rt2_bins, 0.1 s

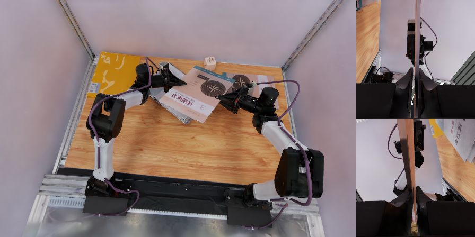R 375 -138 233, 49 86 -18, -28 -4 -96, 6. L 451 14 204, 20 -98 -2, 28 4 96, 5. Camera -42 17 921, 41 1 -91, 7 -100 2

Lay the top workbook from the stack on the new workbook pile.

0 126 125 129 128 128 128 173 128 128 128 128 128 128 255
